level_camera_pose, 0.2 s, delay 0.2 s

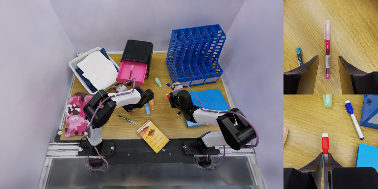R 187 904 475, -33 52 79, 92 -1 40, 9. L -103 904 434, -58 69 43, 58 -2 82, 38. Camera 962, 0 87 49, 100 0 0
R547726369467552579592499540009 L474726359442569543558498582038

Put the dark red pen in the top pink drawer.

R547727368466553578592500540000 L472734359443569544559497581038
